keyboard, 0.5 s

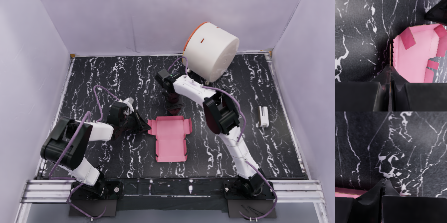R 23 951 560, -2 99 14, 98 -2 22, 0. L -101 940 478, 59 62 51, 71 -70 3, 1. Camera 966, -1 86 51, 100 1 0

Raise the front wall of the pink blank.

R> d1 r4 s7 L> x1
